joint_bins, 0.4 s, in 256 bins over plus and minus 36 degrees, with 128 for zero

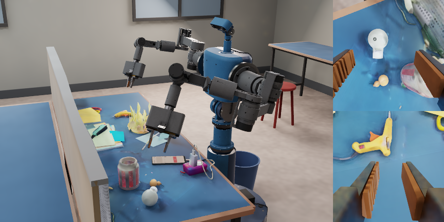R joints 10 -5 -90 108 78 -41, 387 -536 172, 38 28 -88, 60 -80 0, 19. L joints -15 51 -76 116 -93 87, 534 444 205, 45 39 -80, 82 -55 19, 57. Camera 950 1675 828, -32 -88 -34, -94 35 0

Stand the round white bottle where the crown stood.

128 128 128 128 128 128 76 148 128 134 140 146 123 217
